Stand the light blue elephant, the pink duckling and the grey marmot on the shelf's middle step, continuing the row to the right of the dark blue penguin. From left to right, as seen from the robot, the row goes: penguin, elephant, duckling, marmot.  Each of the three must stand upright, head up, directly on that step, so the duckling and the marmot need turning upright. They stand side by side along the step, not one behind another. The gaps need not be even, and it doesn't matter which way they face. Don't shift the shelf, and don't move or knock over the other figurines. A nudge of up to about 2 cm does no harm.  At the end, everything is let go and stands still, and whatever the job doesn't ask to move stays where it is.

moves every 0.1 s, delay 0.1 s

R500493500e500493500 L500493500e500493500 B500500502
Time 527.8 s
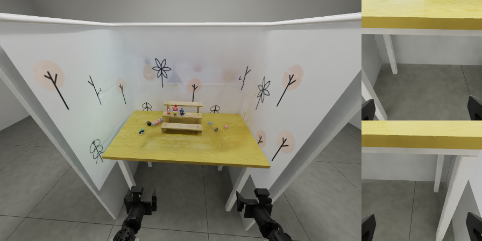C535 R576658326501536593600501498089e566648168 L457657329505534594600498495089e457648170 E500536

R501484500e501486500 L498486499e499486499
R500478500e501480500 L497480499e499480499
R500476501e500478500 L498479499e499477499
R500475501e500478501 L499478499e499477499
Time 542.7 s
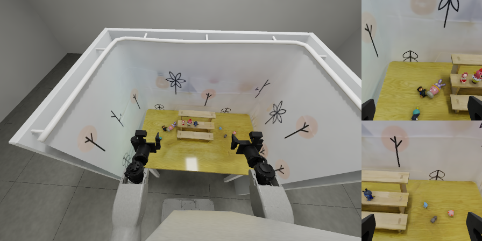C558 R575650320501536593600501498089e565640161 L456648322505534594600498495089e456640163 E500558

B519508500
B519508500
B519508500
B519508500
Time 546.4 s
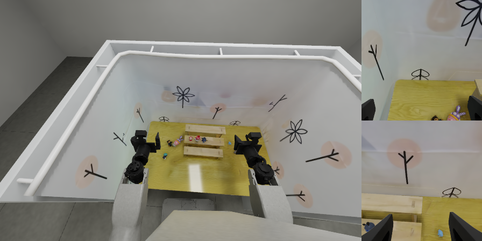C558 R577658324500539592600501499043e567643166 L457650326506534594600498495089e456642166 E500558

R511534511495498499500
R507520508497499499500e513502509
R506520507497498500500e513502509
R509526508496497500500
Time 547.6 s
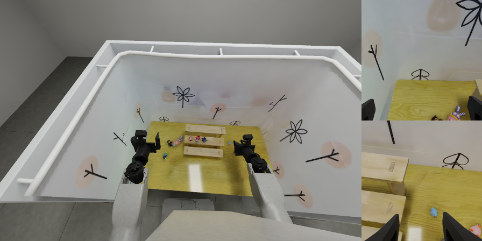C558 R587691331494555583600500507042e579647179 L457650326506534594600498495089e456642166 E500558

R510534508492498499500
R506522506495499499500
R506522506495498499500
R506528506494498499500
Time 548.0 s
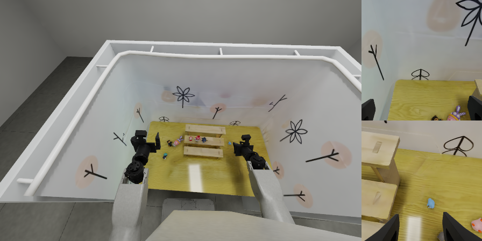C558 R590702333493562578600500508042e583648185 L457650326506534594600498495089e456642166 E500558

R509536507491498499500
R509521506495499499500
R507520508496498499500
R506527508495498499500
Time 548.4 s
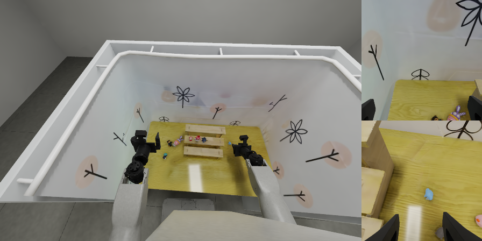C558 R593712335492568573599500511042e585649191 L457650326506534594600498495089e456642166 E500558

R507535507492498499500
R506520507495499499500
R505515508497499499500
R504516507497499499500
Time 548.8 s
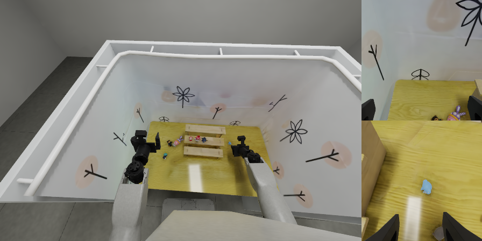C558 R595723336492574567599500512042e587649198 L457650326506534594600498495089e456642166 E500558

R503518506497499499500
R503514505498499499500
R502510505498499500500
R501506504
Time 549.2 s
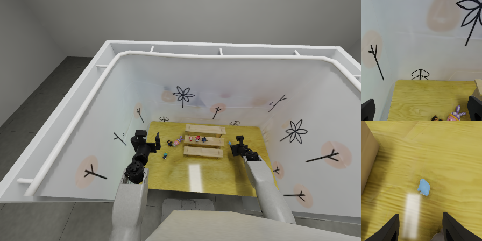C558 R596730338491576564599500513042e587649202 L457650326506534594600498495089e456642166 E500558

R501503505
R501504504
R500506504
R500506504499499500500
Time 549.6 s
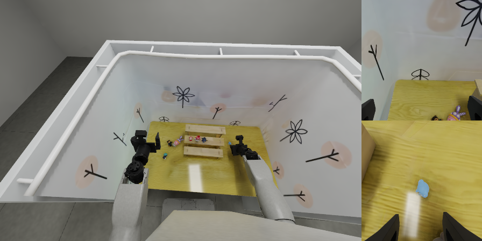C558 R597733339491577564599500513042e587650205 L457650326506534594600498495089e456642166 E500558

R499505504
R499502504
R500500503
hold
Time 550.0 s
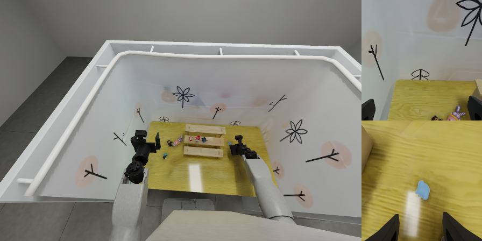C558 R597734340491577563599501514042e587650207 L457650326506534594600498495089e456642166 E500558

hold
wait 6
R500504504
R500509509
R500512514
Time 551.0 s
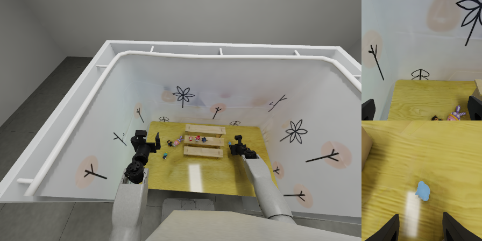C558 R597737341491577563599500514042e587650209 L457650326506534594600498495089e456642166 E500558

R499510516501500500500
R499509515
R499505508
R497505505
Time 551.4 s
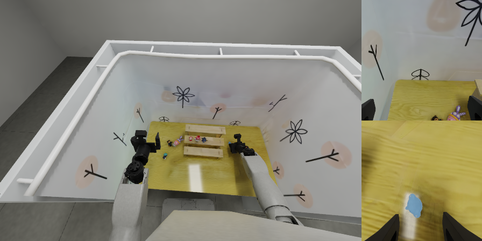C558 R598741346492577563599499514042e587649216 L457650326506534594600498495089e456642166 E500558

R496505505
R496507504
R496505506
R497502505
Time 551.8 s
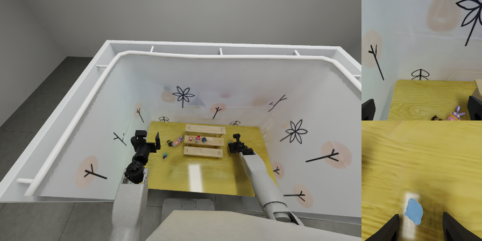C558 R598743347491577563599499514042e587649219 L457650326506534594600498495089e456642166 E500558

R497502505
R497504504
R497504503
R497501502500500500495
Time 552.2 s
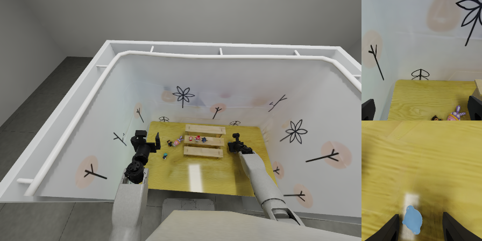C558 R598744349491577563599499514042e586649221 L457650326506534594600498495089e456642166 E500558

R498499501501500500495
R498500500501500500492
R498500499500500500492
R498501498499500500492
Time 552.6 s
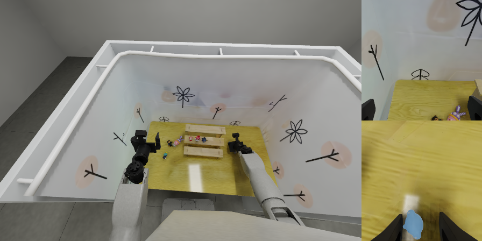C558 R597744349491576564599499515031e586649222 L457650326506534594600498495089e456642166 E500558

R498500499500500500492
R499500499500500500492
R499499500500500500492
R500499500500500500492
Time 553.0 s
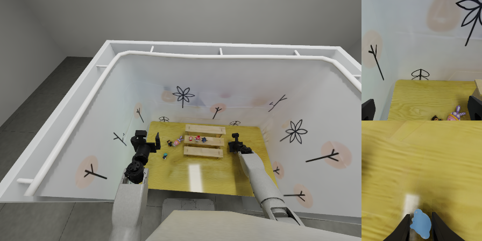C558 R597745349491577564599499515019e586649222 L457650326506534594600498495089e456642166 E500558

R500499500500500500492
R500499500500500500492
R500499500500500500495
R500499500500500500506
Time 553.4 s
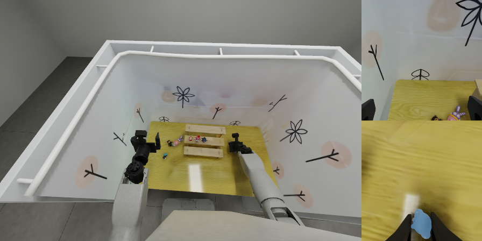C558 R597745349491577564599499515018e586649222 L457650326506534594600498495089e456642166 E500558

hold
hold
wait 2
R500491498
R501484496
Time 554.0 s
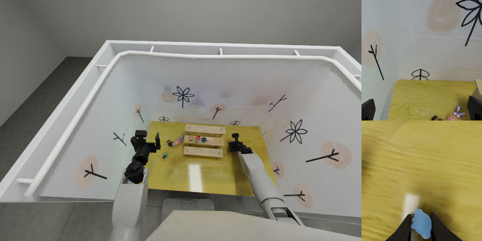C558 R597744349491577563599499515018e586649220 L457650326506534594600498495089e456642166 E500558

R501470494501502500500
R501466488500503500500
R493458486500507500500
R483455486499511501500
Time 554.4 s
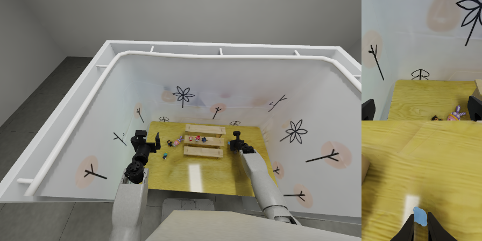C558 R596731347495577564599498511013e583650212 L457650326506534594600498495089e456642166 E500558

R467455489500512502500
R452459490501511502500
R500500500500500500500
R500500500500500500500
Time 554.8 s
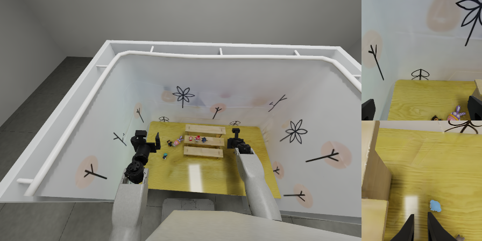C558 R580716345500575566600501499013e574651204 L456650326506534594600498495089e456642166 E500558

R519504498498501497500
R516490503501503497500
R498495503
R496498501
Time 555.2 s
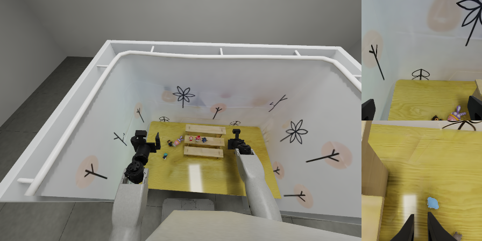C558 R588718344504577564600497497013e574651204 L457650326506534594600498495089e456642166 E500558

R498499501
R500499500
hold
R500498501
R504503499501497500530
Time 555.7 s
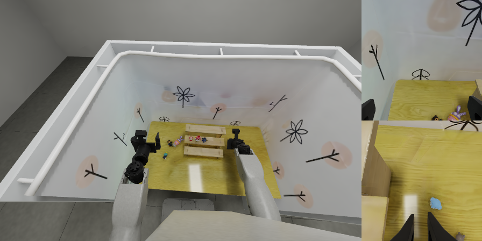C558 R587718344504577564600497497013e575651204 L457650326506534594600498495089e456642166 E500558

R507507497501494500530
R515519494501490500518
R524524493501488499500
R526524493500489499500
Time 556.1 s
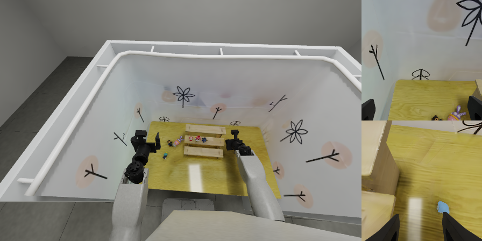C558 R588723343493575566599500511042e581650204 L457650326506534594600498495089e456642166 E500558

R522518495499492499500
R514513497499493500500
R508508499500494500500
R507507499500495500500
